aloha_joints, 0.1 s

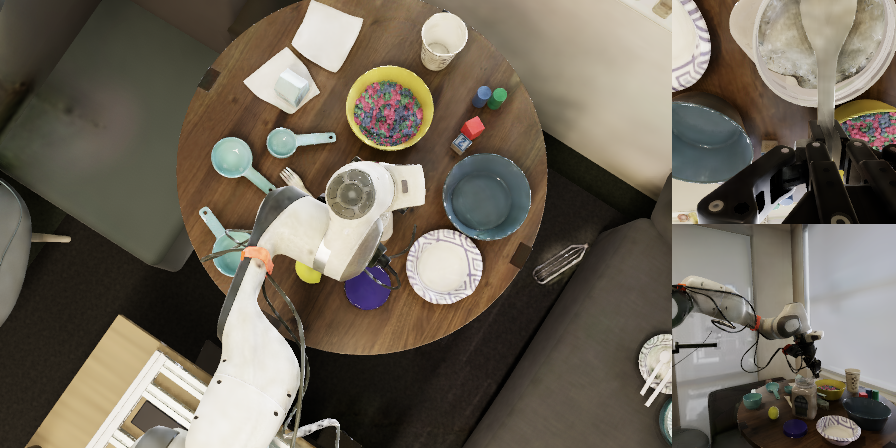R joints 1 -3 4 -114 -6 129 15, 619 41 168, 31 -4 -95, 13 99 0, 12. Camera 346 -30 1481, 12 8 -99, 55 -83 0
[0.023, -0.048, 0.067, -1.985, -0.099, 2.246, 0.265, 0.13]

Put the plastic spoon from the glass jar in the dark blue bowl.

[0.022, -0.037, 0.066, -1.965, -0.095, 2.237, 0.254, 0.00]
